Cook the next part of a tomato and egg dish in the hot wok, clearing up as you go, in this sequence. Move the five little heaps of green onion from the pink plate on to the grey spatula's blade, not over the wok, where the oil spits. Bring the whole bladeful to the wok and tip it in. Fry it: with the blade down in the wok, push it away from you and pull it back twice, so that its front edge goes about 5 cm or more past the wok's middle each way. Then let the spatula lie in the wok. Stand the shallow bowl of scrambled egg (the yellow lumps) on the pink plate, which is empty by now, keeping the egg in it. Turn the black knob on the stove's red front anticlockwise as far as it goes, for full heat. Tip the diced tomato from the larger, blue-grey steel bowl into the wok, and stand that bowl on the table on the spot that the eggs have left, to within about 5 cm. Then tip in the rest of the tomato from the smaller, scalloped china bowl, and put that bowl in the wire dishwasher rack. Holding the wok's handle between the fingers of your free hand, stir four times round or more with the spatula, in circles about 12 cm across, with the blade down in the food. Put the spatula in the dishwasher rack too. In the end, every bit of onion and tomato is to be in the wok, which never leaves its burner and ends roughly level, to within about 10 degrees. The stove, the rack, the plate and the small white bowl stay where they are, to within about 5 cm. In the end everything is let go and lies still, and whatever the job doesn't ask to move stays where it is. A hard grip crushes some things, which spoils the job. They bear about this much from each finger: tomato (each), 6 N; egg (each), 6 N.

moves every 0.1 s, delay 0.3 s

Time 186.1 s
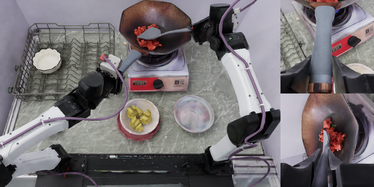C561 R555658410495553585546577455013 L487678369545523586589501454035

R522478471501497484490 L502489504504500498490
R519478481505496480490 L502489504504500498490
R518478489508497478490 L502489504504500498490
R515481499511497477490 L502489504504500498490
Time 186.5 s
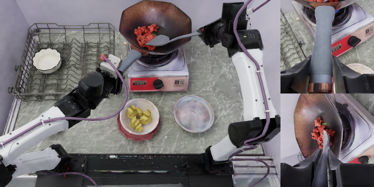C561 R563655403498559580548571449013 L487678369545523586589501454035

R512482507514497477490 L502489504504500498490
R507487517517497480490 L502489504504500498490
R502492524517497483490 L502489504504500498490
R495493531517498489490 L502489504504500498490
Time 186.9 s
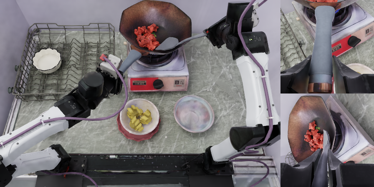C561 R568651400506555584562563454013 L487678369545523586589501454035

R491490536518499493490 L502489504504500498490
R484490538517500500490 L502489504504500498490
R479496540515501505490 L502489504504500498490
R473508537509501512490 L502489504504500498490
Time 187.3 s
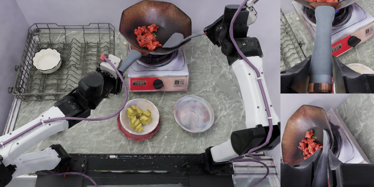C561 R569653406510544589572558463013 L487678369545523586589501454035

R469518532504502518490 L502489504504500498490
R468520519498502523490 L502489504504500498490
R467517508495501526490 L501489504504500498490
R472510492490501526490 L502489504504500498490
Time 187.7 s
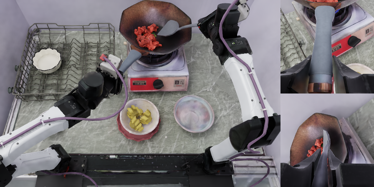C561 R563653415508534594570565470013 L487678369545523586589501454035

R476507481486500525490 L502489504504500498490
R487504470482499520490 L502489504504500498490
R495499463481499516490 L502489504504500498490
R507494459483499510490 L502489504504500498490
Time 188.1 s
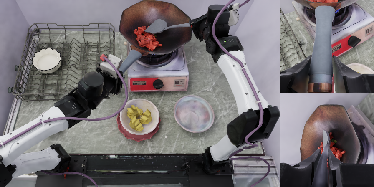C561 R557658418502540592555576465013 L487678369545523586589501454035

R517492457484500504490 L502489504504500498490
R525487460489500497490 L502489504504500498490
R526480462493500492490 L502489504504500498490
R523478468498498487490 L502489504504500498490
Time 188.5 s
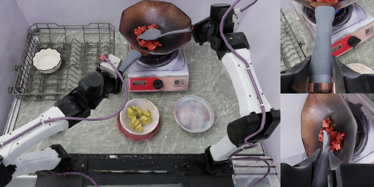C561 R555658410495554584546576454013 L487678369545523586589501454035

R521478474502497482490 L502489504504500498490
R519480484506496479490 L502489504504500498490
R518481492509497477490 L502489504504500498490
R515483502512497477490 L502489504504500498490
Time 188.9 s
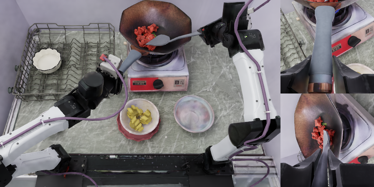C561 R563654402499559581549571449013 L487678369545523586589501454035

R511485510514497478490 L502489504504500498490
R503486511515494482490 L502489504504500498490
R497484510516491485490 L502489504504500498490
R491480506517489488490 L502489504504500498490
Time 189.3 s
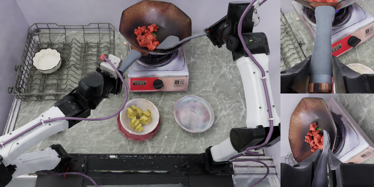C561 R568650400506553585564563456013 L487678369545523586589501454035

R488474503519487489490 L502489504504500498490
R485471503520485490490 L502489504504500498490
R484471503520484491490 L502489504504500498490
R483473504519484491490 L502489504504500498490
